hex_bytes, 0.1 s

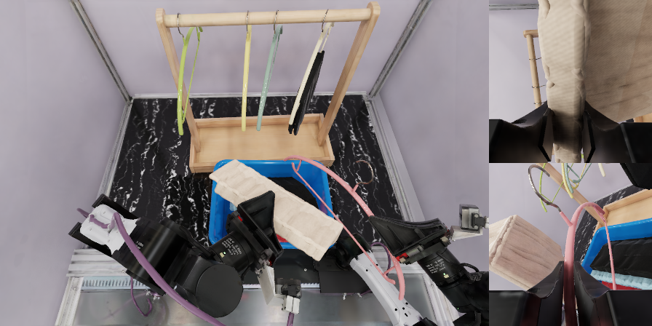R 269 532 173, -52 -9 85, 55 72 42, 11. L 41 456 177, 78 22 59, -14 97 -18, 25. Camera 957, -1 87 50, 100 1 0

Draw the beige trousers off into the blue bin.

8547FC7BA8018437D6FFF80C83B8267FF7C0806FFF
